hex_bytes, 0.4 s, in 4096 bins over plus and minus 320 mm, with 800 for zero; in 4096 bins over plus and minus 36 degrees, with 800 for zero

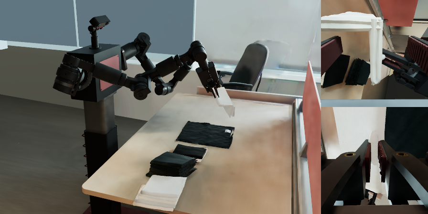R 307 580 1771, 38 83 41, -91 42 -3, 9. L 337 571 1843, 20 36 -91, 8 -93 -35, 86. Camera 868, 0 34 94, 100 0 0

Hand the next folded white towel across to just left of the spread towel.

800800800800800800FFF8008008008008008009AE
